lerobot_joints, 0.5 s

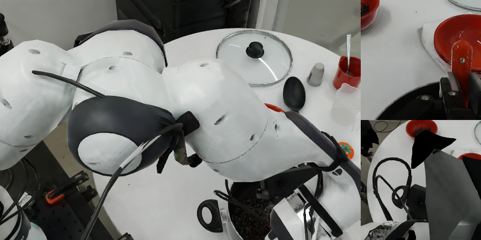R joints -31 44 -12 -103 68 99 33, 544 -206 179, 37 80 -47, 90 -43 -3, 15. Camera 68 -480 1072, 36 46 -81, 79 -62 0
{"j1.pos": -30.9, "j2.pos": 43.8, "j3.pos": -12.1, "j4.pos": -103.3, "j5.pos": 67.6, "j6.pos": 99.2, "j7.pos": 32.6, "grip.pos": 17}

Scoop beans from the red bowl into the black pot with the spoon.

{"j1.pos": -46.5, "j2.pos": 63.2, "j3.pos": -6.0, "j4.pos": -81.7, "j5.pos": 71.0, "j6.pos": 74.8, "j7.pos": 31.4, "grip.pos": 0}
